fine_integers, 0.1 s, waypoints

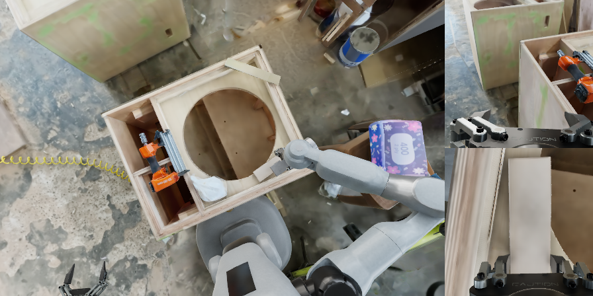R 305 -326 710, -6 0 -100, 99 16 -6, 53. L 296 457 954, 76 -29 -58, -36 -93 0, 101. Camera 419 -96 1807, 4 -2 -100, -43 -90 0
30479,-32611,70992,-20107,-23528,622,5313,29589,45741,95430,26155,-4819,13413,10100

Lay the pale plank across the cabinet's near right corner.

31386,-32544,74820,-20140,-23614,575,1146,29589,45741,95430,26155,-4819,13413,10100
